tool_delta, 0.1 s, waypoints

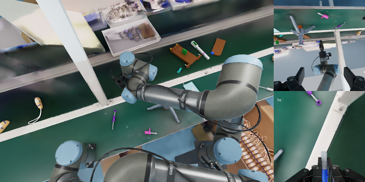R -57 890 489, -1 100 0, -68 -1 74, 15. L 226 712 32, -50 30 82, -87 -11 -49, 88. Camera 1008, -2 89 46, 100 2 0

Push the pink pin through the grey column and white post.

R500500500500500501486 L500500500501501500500
